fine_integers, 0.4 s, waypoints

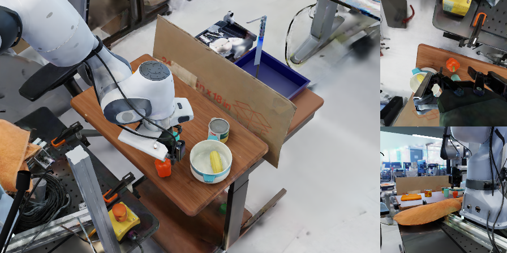R 450 -155 89, -1 0 -100, -34 94 0, 78. Camera 17 -771 1175, 41 46 -78, 75 -66 0
45048,-15506,8932,5384,-30873,-3,7757

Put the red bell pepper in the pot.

45406,-15493,4610,5760,-30863,114,7846
